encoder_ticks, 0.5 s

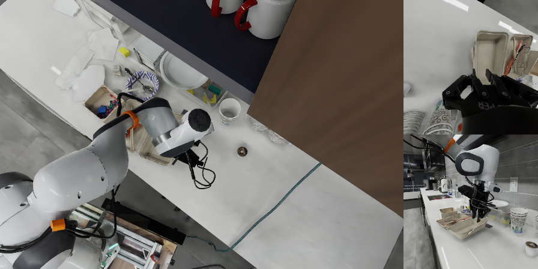R joints 3 7 -26 -126 21 125 -36, 493 -149 109, -1 27 -96, 1 96 27, 36. Camera 270 -346 1125, 26 11 -96, 39 -92 0
2085,2126,1751,611,2289,3470,1638,36

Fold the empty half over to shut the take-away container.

2023,2290,1784,693,2475,3420,1472,36
